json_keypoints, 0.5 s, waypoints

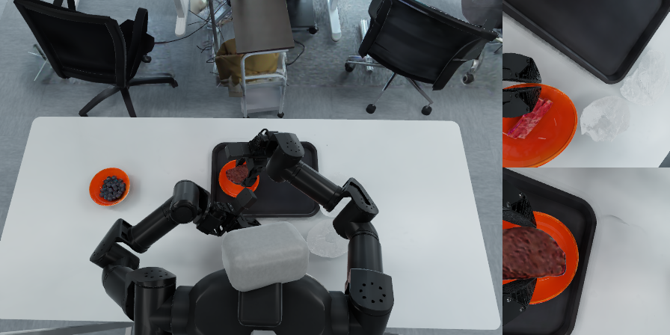R 461 81 105, -13 42 -90, 96 28 -1, 64. L 263 -5 120, 5 -61 -79, -82 -47 31, 3. Camera 9 6 1350, 36 2 -93, 3 -100 -1
{"right": {"points": [477.2, 29.9, 212.7, 420.7, 68.8, 105.5, 501.7, 92.6, 104.7]}, "left": {"points": [256.4, 69.1, 214.4, 253.5, -10.0, 123.6, 272.2, 0.7, 116.4]}}

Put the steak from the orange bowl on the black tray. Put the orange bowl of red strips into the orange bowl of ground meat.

{"right": {"points": [510.5, -75.3, 200.3, 484.1, -5.7, 103.7, 528.0, -2.3, 104.1]}, "left": {"points": [287.3, 125.5, 230.2, 326.1, 56.6, 139.4, 335.3, 73.2, 133.0]}}
